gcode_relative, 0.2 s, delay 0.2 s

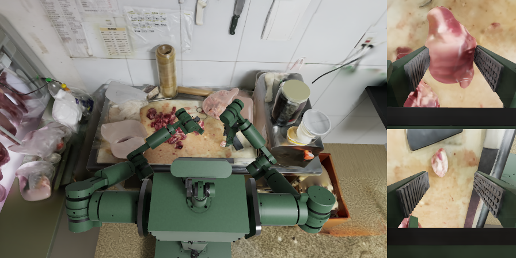R 456 -174 136, 1 1 -100, -99 -11 -1, 62. L 566 -13 71, 29 -28 -91, -70 -72 0, 58. Camera -181 28 1309, 52 -1 -86, 1 -100 2

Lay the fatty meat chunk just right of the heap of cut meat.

T1 G91 G1 X0.0 Y0.0 Z0.0 A0.0 B0.0 C0.0 S63.7
T2 G91 G1 X-0.7 Y-0.5 Z-10.2 A0.0 B0.0 C0.0 S52.2
